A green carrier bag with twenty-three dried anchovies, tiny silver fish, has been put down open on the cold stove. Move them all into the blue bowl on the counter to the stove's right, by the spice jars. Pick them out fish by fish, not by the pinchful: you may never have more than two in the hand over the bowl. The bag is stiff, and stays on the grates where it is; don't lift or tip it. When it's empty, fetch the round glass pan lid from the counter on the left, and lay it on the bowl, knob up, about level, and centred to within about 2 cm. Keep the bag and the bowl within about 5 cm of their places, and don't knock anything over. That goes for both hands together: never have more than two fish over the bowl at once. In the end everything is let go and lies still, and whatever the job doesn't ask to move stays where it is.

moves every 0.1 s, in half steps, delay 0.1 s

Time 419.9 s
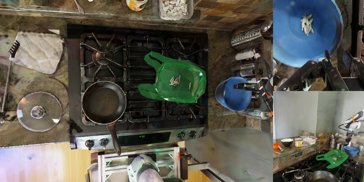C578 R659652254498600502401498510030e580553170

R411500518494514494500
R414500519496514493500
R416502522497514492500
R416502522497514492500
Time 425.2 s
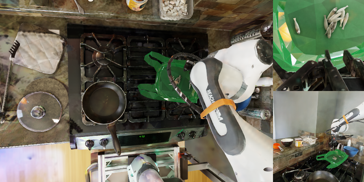C578 R596661273500600498409500542030e563547169

R445566489504528499500
R467562491504530499500
R484554494504530499500
R494552499504522499500
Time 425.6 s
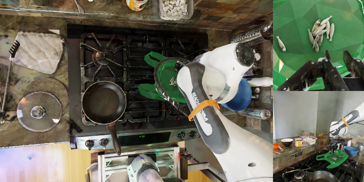C578 R588668271499600497416501554030e562548170

R498554504506514498500
R496544505504508499500
R496532505504504499500
R497520507
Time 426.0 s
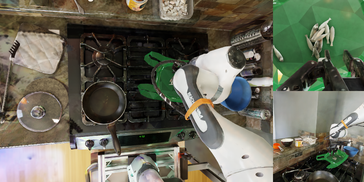C578 R588674271499600497419501559030e562549172

R497512507506502498500
R499514506506502498500
R498518504
R497520502
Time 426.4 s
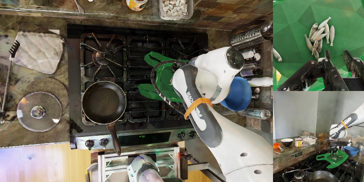C578 R588675271499600498419500559030e562549172

R497520502
R497518502
R497514502
R492512496
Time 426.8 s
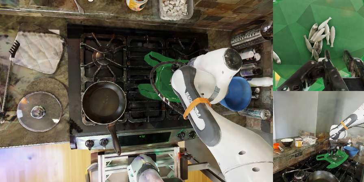C578 R588676271499600499419500559030e563549173

R489510491
R486510486
R483506482
R484502480
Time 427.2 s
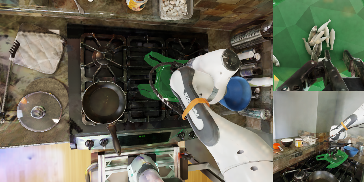C578 R587677270499600499419500559030e562549173

R483500478
R483500478
R483500478
R482500476
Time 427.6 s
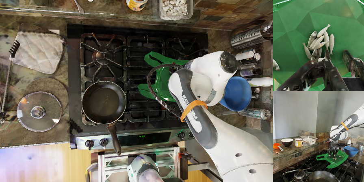C578 R586678269499600499419500559030e562549172

R484500480
R486500483
R488502486
R491502489
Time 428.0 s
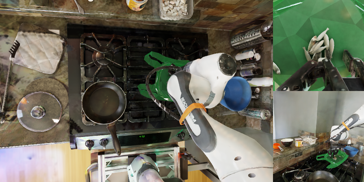C578 R585677267500600499419500559030e561548170

R492502491
R494502492
R497502495
hold
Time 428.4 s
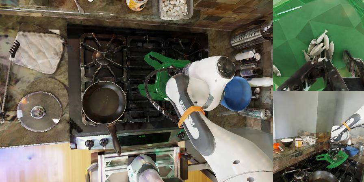C578 R584677266500600500420500560030e561547169

hold
hold
hold
hold
R499502503498500501470
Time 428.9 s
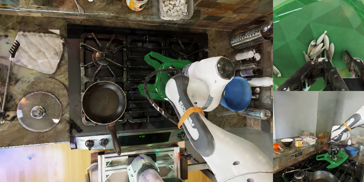C578 R584677266500600500420500560030e561547168

R499502503498500501470
R499502503498500501473
R499502503498500501483
R499502503498500501491
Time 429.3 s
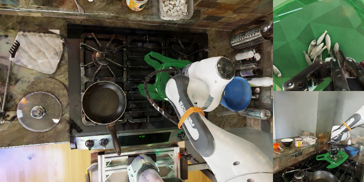C578 R584677266500600500420500560008e561547168

R499502503498500501493
R499502503498500501493
R499502503498500501493
hold
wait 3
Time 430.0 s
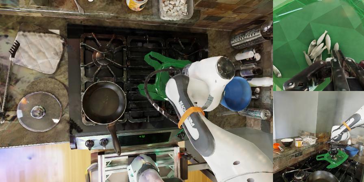C578 R584677266500600500420500560006e561547169

R499492503
R499484503
R499460503
R499436503
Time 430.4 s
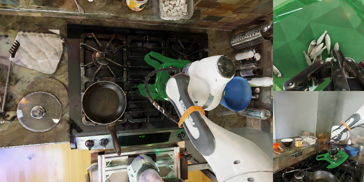C578 R583677266499600499420500560006e561547169

R510404501
R518380495
R539374486
R558376478
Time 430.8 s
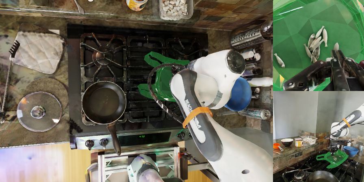C578 R584668267499600498420501560006e560546166

R550412478
R534444482
R516472487
R506484491
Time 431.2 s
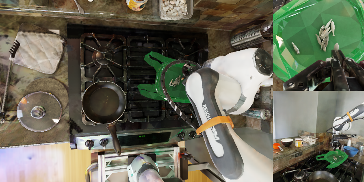C578 R590656265500600498421501561006e559544160

R506486491
R506486491
R506486491
R506486491
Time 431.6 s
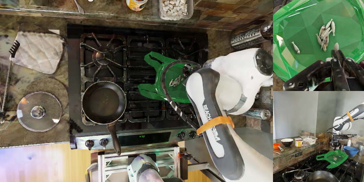C578 R590656265499600499420500560006e559544160

R504490492
R500496493
R498502494
R498504497
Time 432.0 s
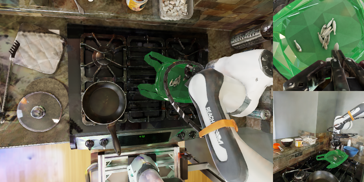C578 R591654265499600499420500560006e559543158

R499504498
hold
hold
hold
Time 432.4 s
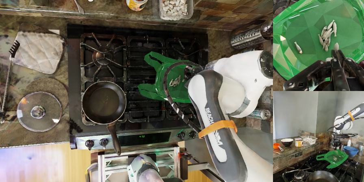C578 R591654264499600499420500560006e559543158

R501500504
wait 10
R513500498500504500494
R528498496500506500494
R555496489500510500494
R579494485500510500494
